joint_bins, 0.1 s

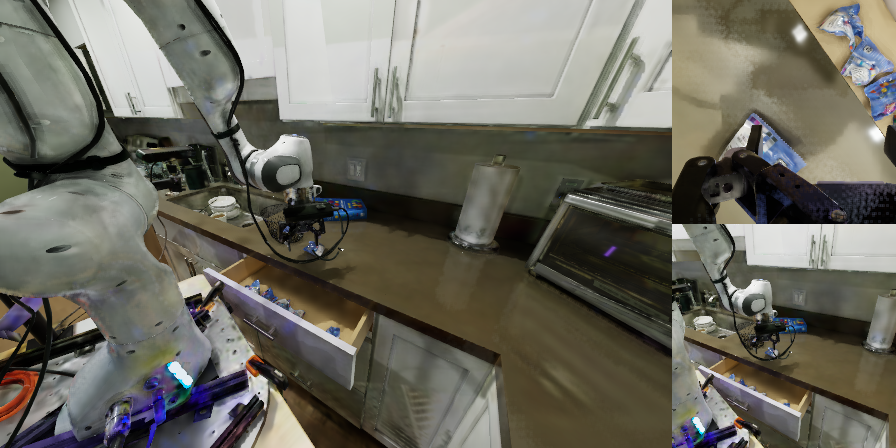R joints -20 -3 32 -157 5 155 -58, 394 77 61, 0 0 -100, -92 40 0, 88. Camera 50 -421 448, 63 63 -45, 71 -70 1

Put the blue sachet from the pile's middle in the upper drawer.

128 132 127 133 123 127 119 255
